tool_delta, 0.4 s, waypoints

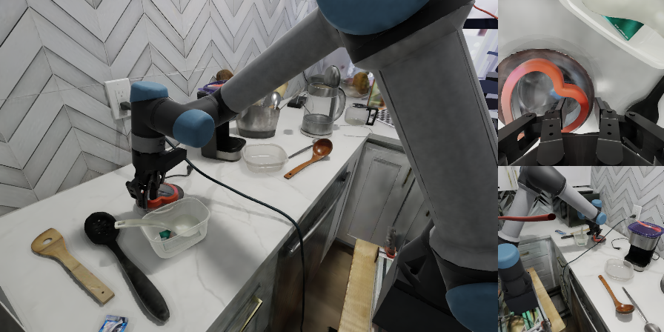R -260 419 514, -17 98 -5, -30 -10 -95, 34. Camera 472, 2 52 86, 100 -3 0

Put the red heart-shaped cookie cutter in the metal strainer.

R497502484500500500501
